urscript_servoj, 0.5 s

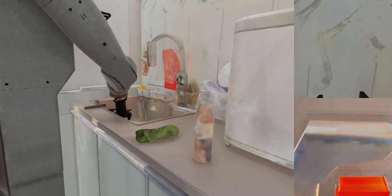R joints -41 5 82 58 45 -38 75, 453 231 630, 7 -10 -99, 87 50 1, 52. L joints -14 7 21 -149 25 27 -2, 426 346 1239, 93 10 35, 7 -99 10, 30. Camera -10 -785 1002, 51 84 -18, 85 -52 0
servoj([-0.7185, 0.0821, 1.4387, 1.0038, 0.7894, -0.6576, 1.3074]) # right
rq_move(107) # right
servoj([-0.2370, 0.1284, 0.3747, -2.5949, 0.4291, 0.4679, -0.0285]) # left
rq_move(171) # left

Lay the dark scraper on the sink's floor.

servoj([-0.7086, 0.0785, 1.4316, 0.9988, 0.7912, -0.6518, 1.3021]) # right
rq_move(44) # right
rq_move(170) # left
